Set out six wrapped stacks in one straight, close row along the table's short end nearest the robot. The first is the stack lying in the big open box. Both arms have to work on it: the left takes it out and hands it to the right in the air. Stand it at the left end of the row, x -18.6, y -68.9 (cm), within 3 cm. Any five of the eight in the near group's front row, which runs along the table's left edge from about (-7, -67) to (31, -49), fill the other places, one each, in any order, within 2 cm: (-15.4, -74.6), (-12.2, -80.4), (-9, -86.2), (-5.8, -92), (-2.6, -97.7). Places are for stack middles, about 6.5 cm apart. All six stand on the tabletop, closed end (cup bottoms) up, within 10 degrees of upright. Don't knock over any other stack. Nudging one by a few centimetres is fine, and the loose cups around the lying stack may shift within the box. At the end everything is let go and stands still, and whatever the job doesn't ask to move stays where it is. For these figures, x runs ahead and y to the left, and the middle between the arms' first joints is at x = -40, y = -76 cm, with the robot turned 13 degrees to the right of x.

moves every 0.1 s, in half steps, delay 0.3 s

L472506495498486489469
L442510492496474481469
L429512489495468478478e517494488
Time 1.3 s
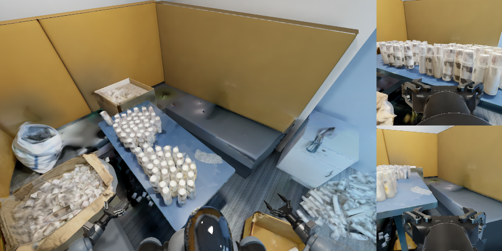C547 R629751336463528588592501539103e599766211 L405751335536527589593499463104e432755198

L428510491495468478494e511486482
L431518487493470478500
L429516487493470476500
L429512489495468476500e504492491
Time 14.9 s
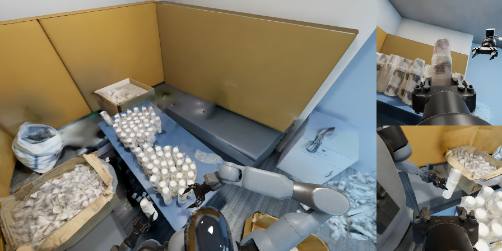C547 R495722316432570479467496594070e628649298 L452753316555473579576477440051e438733181

R475498500495502503500 L554494490512514509490
R487502501495504505500 L545496494509512506490
R488504499493504504500 L525496498505506503490
R488504497493502504500 L519496496505504503490
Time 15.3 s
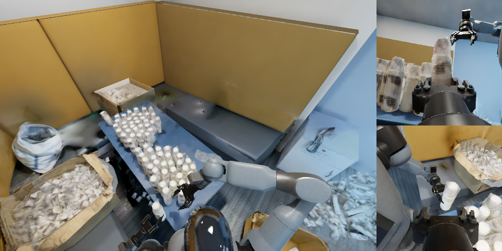C547 R486720314441576475459498591070e614640305 L465753314566472569570490429051e436735183

R488504497493502504500 L524498495505506505490
R492504500 L524496495505506505490
R494502501 L519494496503504503490
L515496497504504501490
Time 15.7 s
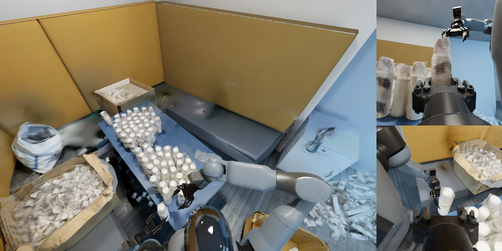C547 R485720314439575474460499592070e614640306 L471753313571472564566495425051e435737185

L513496499
L511498498503502503490
Re495492495 L511498498
Re496492493 L510496500503502503490
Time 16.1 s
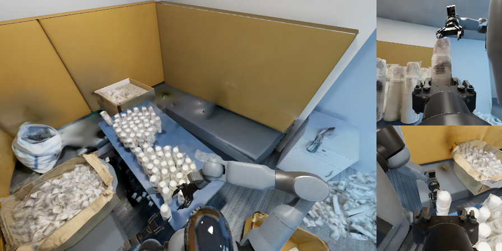C547 R484721314439574474460500592070e613641307 L475753312574472561563498423051e435738185

L508496500
L504496501
hold
hold
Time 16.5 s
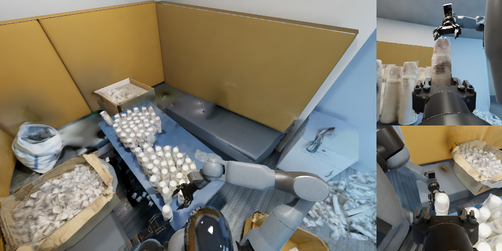C547 R484721314439574474461500592070e613640306 L477753312575473560562500422051e435738185

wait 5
R485518492500500500495
R469534484502500499495
R467544474
R473536477
R479530483
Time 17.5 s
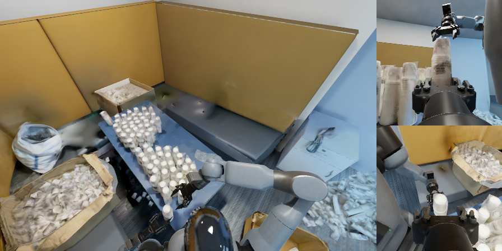C547 R482723314438574475461499592068e611639307 L477753312575473560562501422051e435739186

R488516489
R490514489
R488516491
R488518489
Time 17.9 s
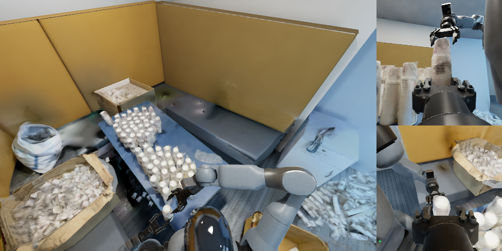C547 R476729311439575475461499592066e605639312 L477753312575473560562501422051e435739186

R492514490
R494510490
R494510492
R494510492
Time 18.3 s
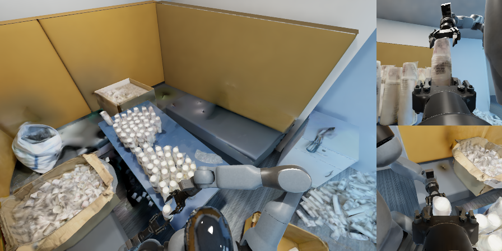C547 R474732310439575475461499592066e602639314 L477753312575472560562501422051e435739186

R494510492
R494508492
R498506493498500501460
R499502494498500501460
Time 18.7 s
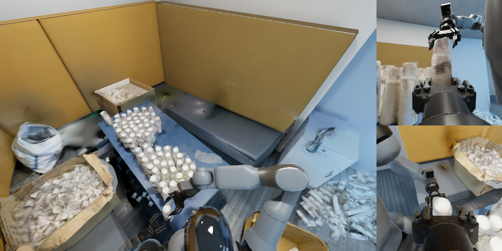C547 R473733309439575475461499592066e600639315 L477753312575472560562501422051e435739186

R501502496500500500468
R500502498500500500480
R500502498500500500480
R500502498500500500480
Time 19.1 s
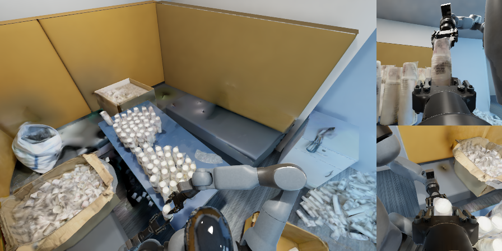C547 R472734309439575474461499592043e600640316 L477753312575473560562501422051e435739186

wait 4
L500498500500500500532
L499500498500500500532
L478502480497500503526
L455504464492500508508
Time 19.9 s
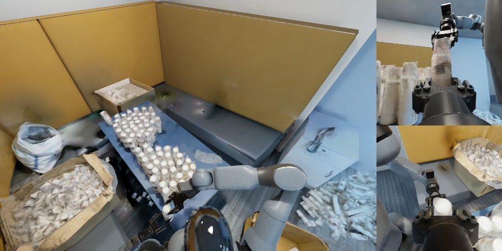C547 R472734308438575474461499592043e600640316 L477753312575473560562501422054e434738185

R520514495 L444508458489500512500
R540528487 L442508457489500512500
R545536484 L448510461489500512500
R535534484 L457510467491500510500
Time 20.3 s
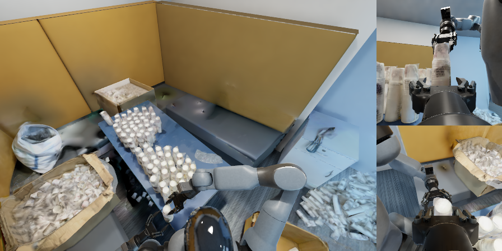C547 R473735308438575474461499592043e601640316 L472752307576476560562501422082e434733183

R528528488 L463508473494500509500
R516516494 L477506484495500505500e482468498
R507514498 L482506488e482470500
R504518499 L481506485495500503500
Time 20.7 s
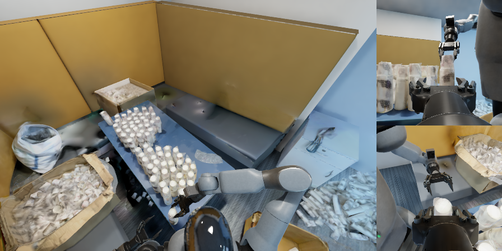C547 R480741306439575475461499592043e606643315 L463752300578484561562501422082e433723180

R507520498 L479506487495500505500
R505516497 L482504489497500505500
R502512499 L486506490
R502510499 L488506491
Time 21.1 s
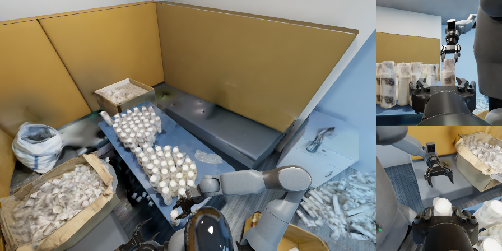C547 R482745305439575474461499592043e607644316 L459752297578487562562500422082e431718179

R502510499 L488504491497500503500e489480502
R504510499 L487504493e487478501
R504510499 L489504493
R502508499 L491504494
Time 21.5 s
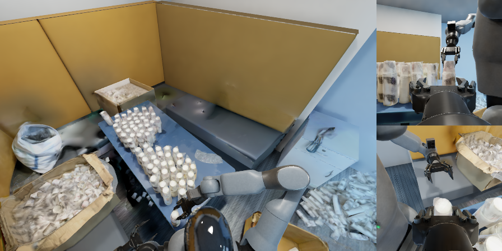C547 R483747305438575474461499592043e607645316 L457753295578489562562501422082e431716179

L495504497
L496504499
L496504499
L496504499
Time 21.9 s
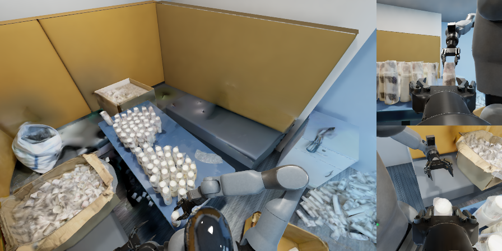C547 R483748305439575474461499592043e607646317 L455753294578490562562501421082e429713179

L496504499
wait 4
R500500500500500500514
R500498500500500500513
R498462508500500500511
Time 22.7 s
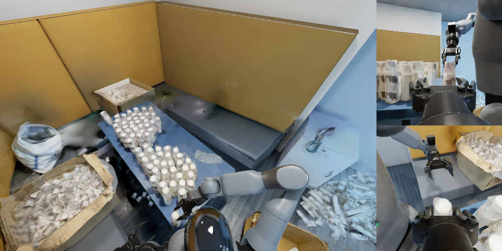C547 R483749305439575474461499592043e607646317 L455753294578490562562500422082e429713179

R497428514
R490424533503504503500
R491444537501508502500
R492466533501520502500
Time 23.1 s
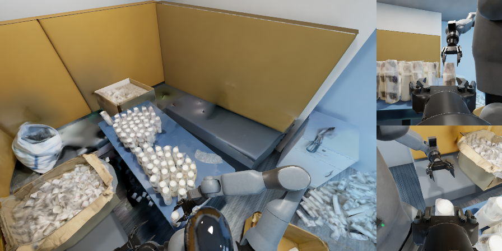C547 R484744304439575473460501592055e608645315 L455753294578490562562500422082e429713179

R490478533503532505500
R496492524501534504500e528508484
R496498524501534506500e523508489
R494500525499534506500
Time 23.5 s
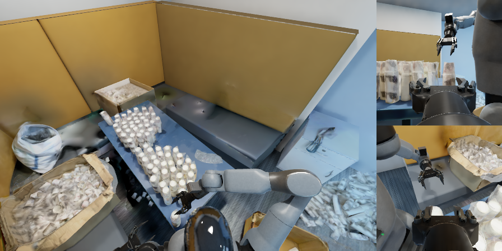C547 R481735311435574481471499596055e611642310 L455753294578491562562500422082e429713179

R496502526499534504500
R497500530501534504500
R495500528501532504500
R493500527501532504500
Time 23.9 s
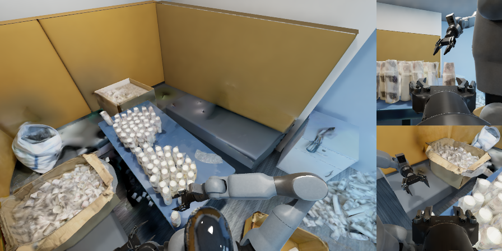C547 R480734318429571499498499600055e615642308 L455753294578491562562500422082e429713179

R493502527501534504500
R494502525501530504500
R495502519501524504500
R496500516501520504500
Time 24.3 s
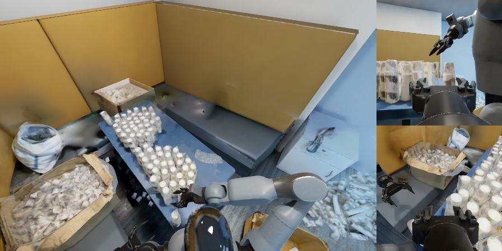C547 R479734325429568516521499598055e613641307 L455753294578491562562500422082e429713179

R497500505500510500500
R497500503500508500500
R497498512500512502500e489500510
R498500510500512502500e487500509
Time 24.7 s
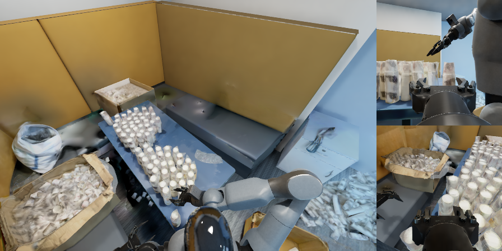C547 R478734330431566531540499591055e608638309 L455753294578491562562500422082e429713179

R496500507500510502500
R496500507500510502500
R496500507500510502500
hold
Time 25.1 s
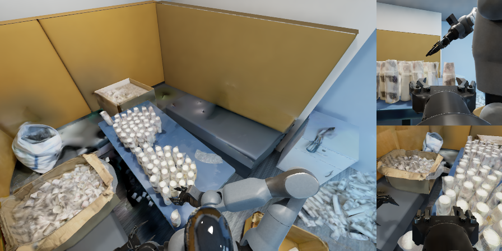C547 R478734333434565537548500588055e605638310 L455753294578491562562500422082e429713179

hold
hold
hold
R488520505501508502500
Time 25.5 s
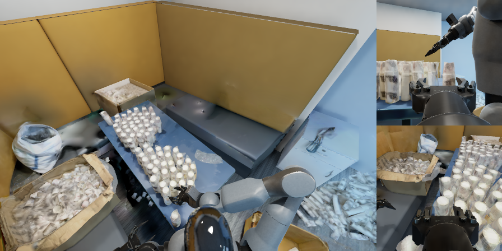C547 R477734334435564540553500585055e602637312 L455753294578491562562500422082e429713179

R474538512503516503500
R471548511502512500500
R467540519501508502500e437532555
R469534525e459542552
R468532523
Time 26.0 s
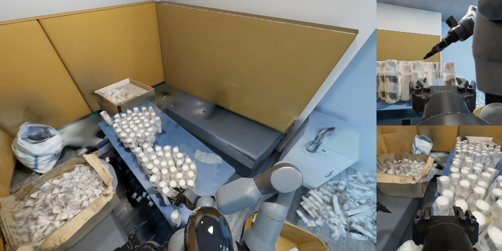C547 R474739335437563545558500581055e593638317 L455753294578491562562500422082e429713179

R474520523
R483514521
R491506512502500500467e504526519
R496502507502500500467e508522516
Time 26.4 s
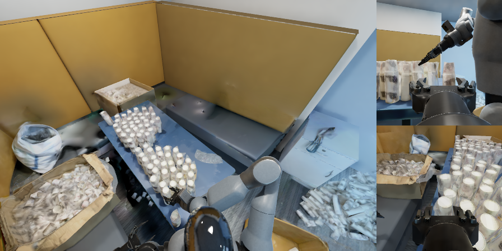C547 R468746339437562547560500580055e584644325 L455753294578491562562500422082e429713179

R500498502500500502476
R500498502500500500480
R499498504500500500480
R500498502500500500480
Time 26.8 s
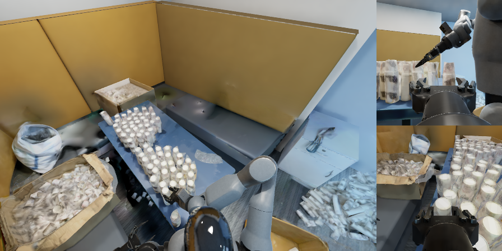C547 R466748341437562547560499580044e582647328 L455753294578491562562500422082e429713179

R500466500
R500434498
R497408497
R497404495e552488473
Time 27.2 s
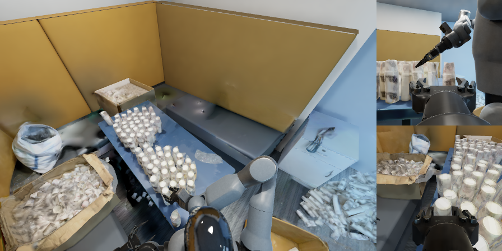C547 R467747340438562547560500580044e584647328 L455753294578491562562500422082e429713179

R496438501e533500490
R495476503
hold
hold
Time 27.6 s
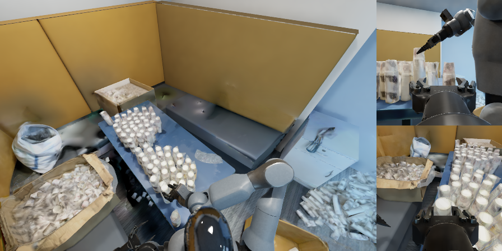C547 R467733339438563547560499580044e592643322 L455753294578491562562500422082e429713179

hold
R518468484500488500490
R537436466500476500490
R546412462501472502490
R550412454501470502490
R553408457501470502490
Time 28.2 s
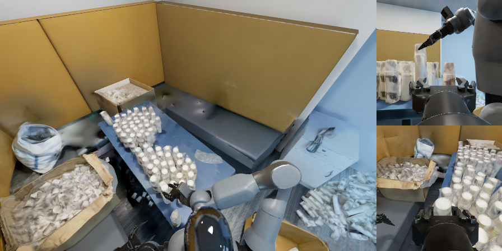C547 R469726337435563543555500584044e600644319 L455753294578491562562500422082e429713179

R553410457502472500490
R553424468501476502490
R554440474501476502490e565532433
R558470481500476502490e558536440
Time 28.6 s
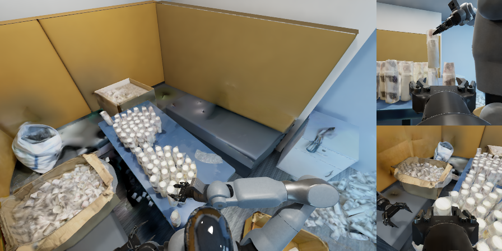C547 R479709326427563526534500594044e624649304 L455753294578491562562500422082e429713179

R561488488501476502490
R549524491500476502490
R536548494498476501490e522532485
R520564493496478499490e508508492
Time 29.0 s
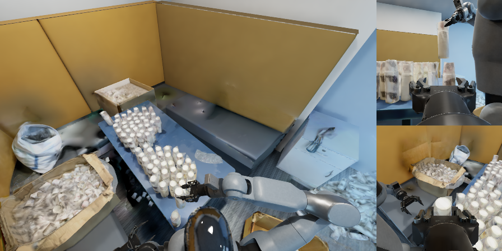C547 R491700320422562512514499599044e638657293 L455753294578491562562500422082e429713179

R513566497499482498490
R505570495498482500490
R501574494498482500490
R499574494496480499490e483492529
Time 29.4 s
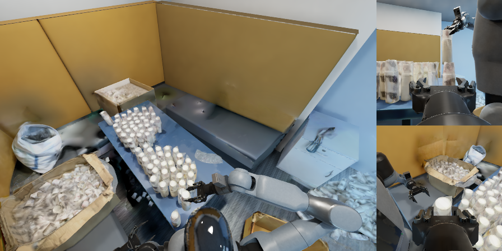C547 R498709319421562499497499600044e642664291 L455753294578491562562500422082e429713179

R501570496496480499490e478490532
R503570505498482500490
R500570502498482500490
R498566500498486500490
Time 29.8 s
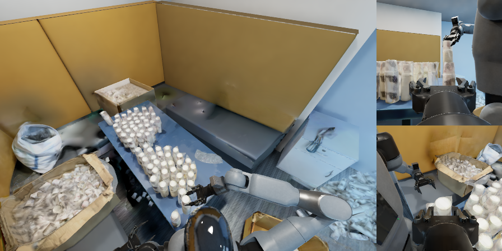C547 R498721317422561488484499599044e641665295 L455753294578491562562500422082e429713179

R497554497498492500490
R497544497498494500490
R496524499
R496520499
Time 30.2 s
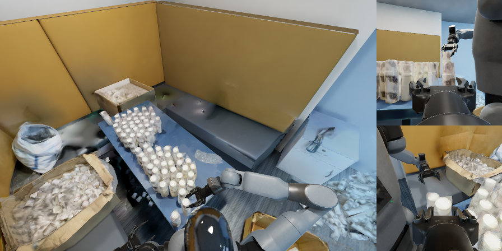C547 R497736318424562478471499596044e637667304 L455753294578491562562500422082e429713179

R494522499
R497524495
R497518495
R497516495
